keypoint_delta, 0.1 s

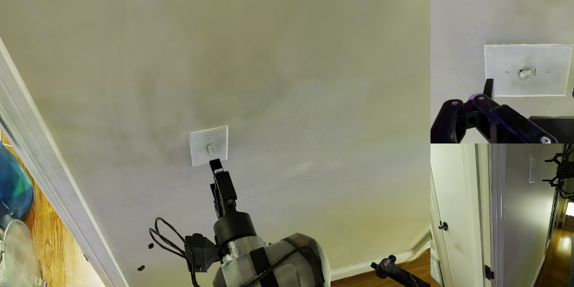R -4 773 476, -28 0 96, 0 -100 0, 83. Camera 1103, 0 82 58, 100 0 0

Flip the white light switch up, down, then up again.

R500499514499463500499538500
